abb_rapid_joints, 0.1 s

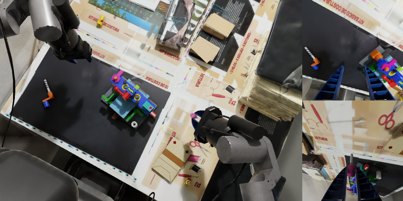R joints -48 -88 45 -105 -106 54 21, 409 -253 140, 26 39 -89, -96 1 -27, 17. L joints -88 67 -72 -92 102 85 16, 407 202 167, -2 -8 -100, 50 -86 6, 46. Camera 229 -168 971, 19 10 -98, 44 -90 0
T_ROB_R: MoveAbsJ [-47.5,-88.3,45.4,-105.2,-105.6,53.7,20.6], vmax, fine, tool0;
T_ROB_R: g_MoveTo 16.8;
T_ROB_L: MoveAbsJ [-87.9,67.4,-71.9,-91.6,101.9,85.5,15.7], vmax, fine, tool0;
T_ROB_L: g_MoveTo 45.7;

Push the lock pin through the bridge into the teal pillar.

T_ROB_R: MoveAbsJ [-46.4,-88.6,44.1,-107.7,-109.6,51.0,23.4], vmax, fine, tool0;
T_ROB_R: g_MoveTo 1.6;
T_ROB_L: g_MoveTo 46.1;
